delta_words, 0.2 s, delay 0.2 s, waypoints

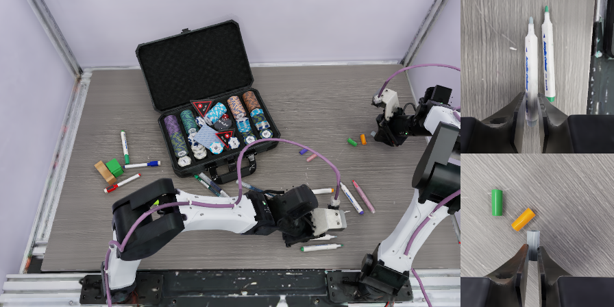R 411 904 579, -46 74 49, 68 -6 73, 11. L 167 907 281, 67 74 1, 3 -1 -100, 12. Camera 951, -3 86 50, 100 3 0

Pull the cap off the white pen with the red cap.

R right 3 down 13 away 4 cw 1 tipleft 3 close 11 L right 14 down 16 away 9 tipaway 1 ccw 3 tipright 2 close 12
